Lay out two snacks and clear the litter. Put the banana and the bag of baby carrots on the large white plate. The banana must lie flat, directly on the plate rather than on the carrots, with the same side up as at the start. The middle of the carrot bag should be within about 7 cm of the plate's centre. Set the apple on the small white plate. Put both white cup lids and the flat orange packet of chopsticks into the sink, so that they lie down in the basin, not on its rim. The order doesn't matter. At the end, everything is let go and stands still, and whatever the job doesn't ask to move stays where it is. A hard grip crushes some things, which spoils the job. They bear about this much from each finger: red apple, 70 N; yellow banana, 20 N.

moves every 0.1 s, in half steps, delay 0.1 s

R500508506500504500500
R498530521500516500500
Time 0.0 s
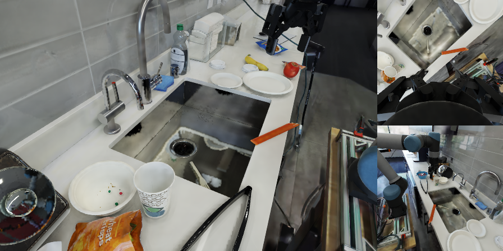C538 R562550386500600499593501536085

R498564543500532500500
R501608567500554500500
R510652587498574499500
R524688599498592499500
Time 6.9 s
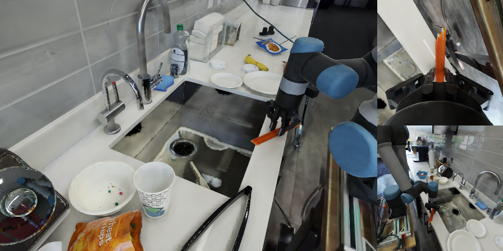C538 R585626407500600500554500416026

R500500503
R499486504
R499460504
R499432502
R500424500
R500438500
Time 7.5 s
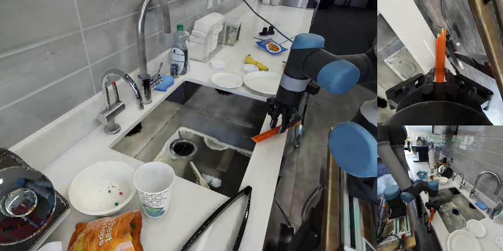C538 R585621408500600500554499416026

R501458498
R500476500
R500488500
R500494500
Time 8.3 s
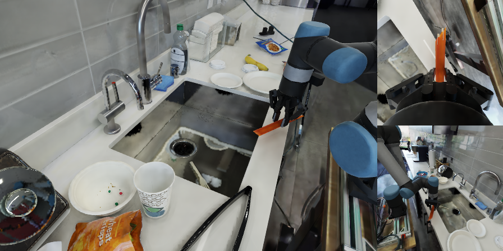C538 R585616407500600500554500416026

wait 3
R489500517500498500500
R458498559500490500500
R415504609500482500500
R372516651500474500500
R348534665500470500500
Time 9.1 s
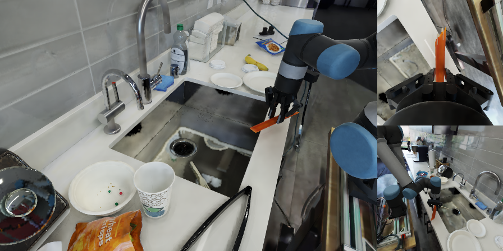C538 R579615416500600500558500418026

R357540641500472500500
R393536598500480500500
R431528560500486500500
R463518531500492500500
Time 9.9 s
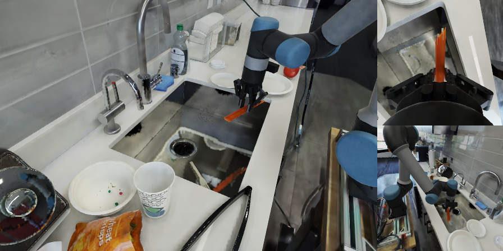C538 R561620434500600500567500426026

hold
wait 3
R497510503
R490542515500498500500
R481588529500496500500
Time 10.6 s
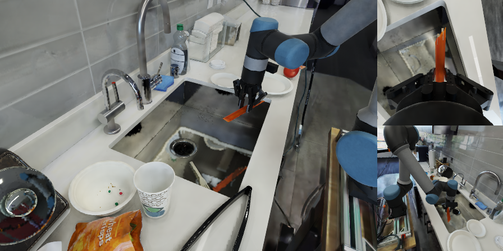C538 R561621434500600500568500426026

R472640542500492500500
R468686544500490500500
R468718538500488500500
R474730525500488500500
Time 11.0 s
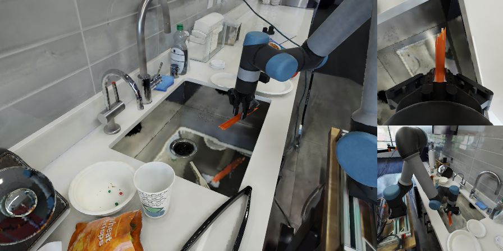C538 R558639439500600500570500429026

R483716511500488500500
R489674501500490500500
R495618496500494500500
R498570496
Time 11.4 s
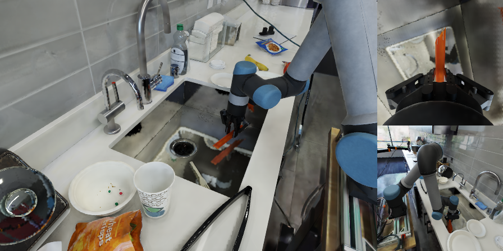C538 R555663440500600500573500432026

R500536497
R498518499
R500508500
hold
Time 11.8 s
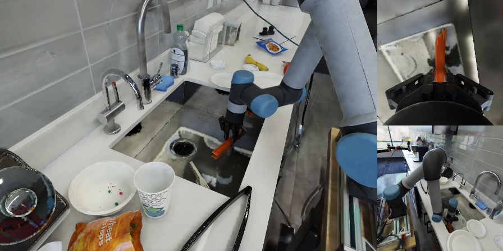C538 R555667440500600500574500432026

hold
hold
R500498500500500500540
R500498500500500500540
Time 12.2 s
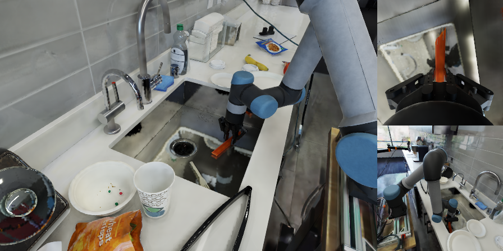C538 R555668440500600500574500432026

R500498500500500500540
R500498500500500500540
R500498500500500500540
R500498500500500500533
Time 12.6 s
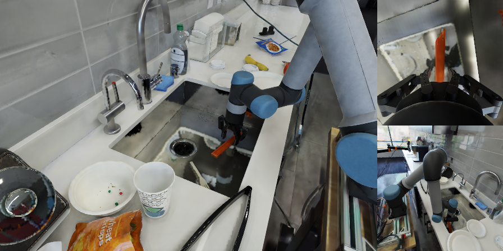C538 R555668440500600500574500432066

R500498500500500500519
R500498500500500500519
R500498500500500500512
hold
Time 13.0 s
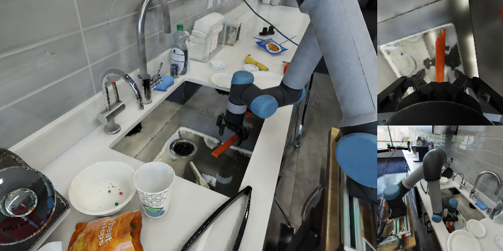C538 R555667440500600500574500432085

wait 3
R499490504
R494458519500504500500
R490412536500508500500
R489358553500514500500
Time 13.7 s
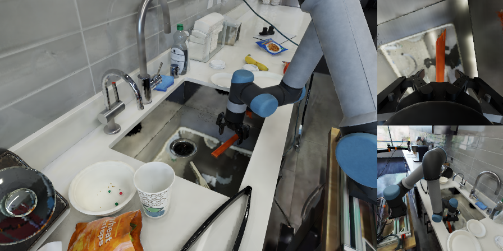C538 R555665441500600500573500432085

R490312562500518500500
R493280557500522500500
R500268547500522500500
R504284532502520501500
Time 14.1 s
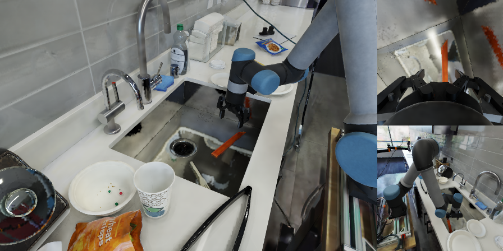C538 R554642448500600499568499427085

R507326519502516501500
R507382511502512501500
R505428507500508500500
R503462505
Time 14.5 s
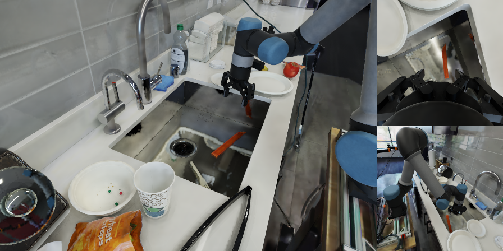C538 R555623450500600500563500423085

R500482506
R500490506
R499496504
R499498504
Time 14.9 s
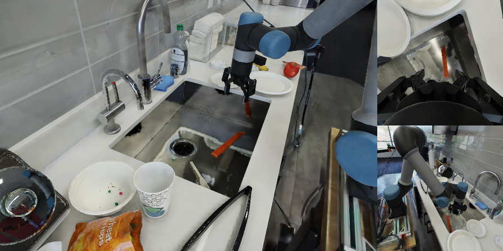C538 R555621450500600499563499422085

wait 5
R499500507
R494498526500502500500
R486496559500506500500
R477492598500510500500
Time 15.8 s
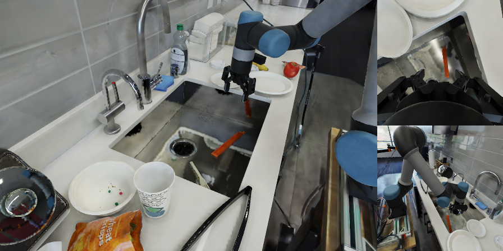C538 R554620452500600500562500422085

R467490638500516500500
R463486673500520500500
R460486702500524500500
R462486725500528500500
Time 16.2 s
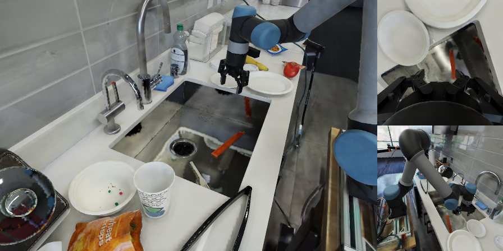C538 R550618470500600500557500418085

R466488738500530500500
R472490744498532499500
R481492743498534499500
R488496734497534500500
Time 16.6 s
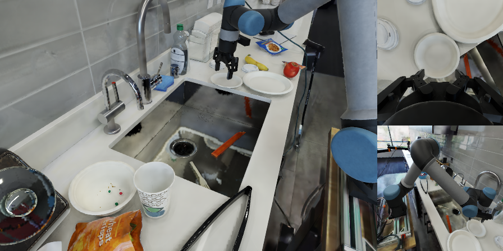C538 R546616499500600501546500411085

R497500720497534500500
R504502703499532502500
R511506679500530500500
R514508653500526500500
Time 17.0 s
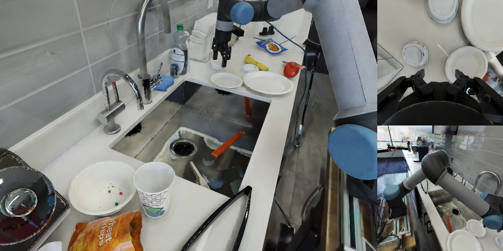C538 R545615526500600500533500406085

R516510626500522500500
R515510599498518499500
R513510568498514499500
R509508542497508500500
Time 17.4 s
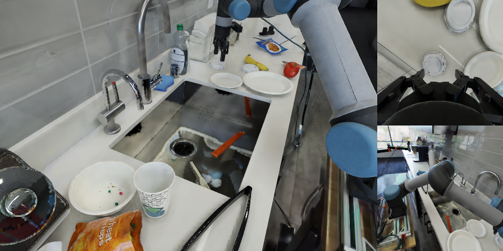C538 R547616541500600501524501403085

R506508524
R504506511
R502506504
R500506500
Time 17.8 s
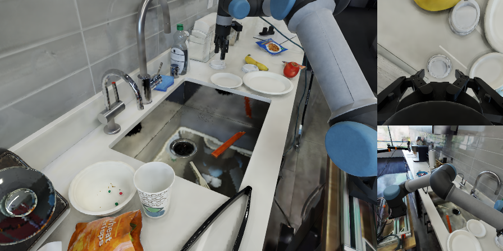C538 R548616544500600500522500403085

R498506499
R500506497
R498504499
R500504500
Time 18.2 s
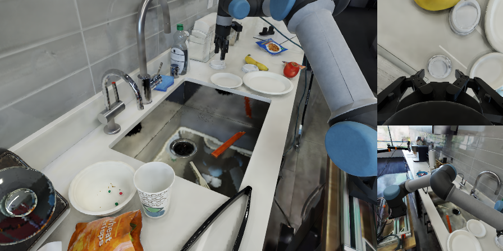C538 R548617544500600500522500402085

R500502500
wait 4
R499518502
R497554503
R497574503
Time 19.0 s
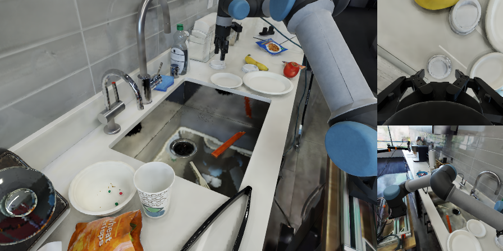C538 R548618544500600499522500402085

R499566502
R498552499
R500534494
R500522494
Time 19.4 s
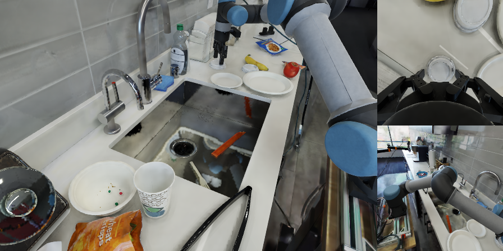C538 R547624545500600500522500402085

R501516493
R501514493
R501512493
R500508494
